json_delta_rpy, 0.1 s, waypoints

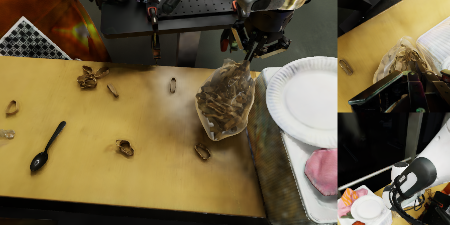R 498 114 175, -1 1 -100, 58 81 1, 6. Camera 853 -121 596, -46 4 -89, 8 100 1

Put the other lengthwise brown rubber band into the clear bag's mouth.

{"arm": {"position": {"x": 3.3, "y": -1.9, "z": -9.7}, "rotation": {"roll": -0.9, "pitch": -0.3, "yaw": 0.0}, "grip": 0.00}}
